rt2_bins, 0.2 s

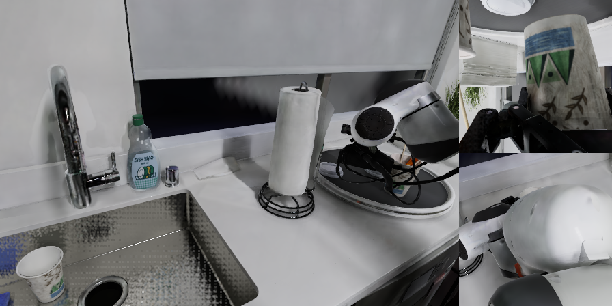R 686 -151 172, 59 -72 -36, 77 64 -1, 78. Camera 134 561 449, 83 -35 -42, -37 -93 5

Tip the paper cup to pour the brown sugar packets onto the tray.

0 127 129 127 128 127 128 30
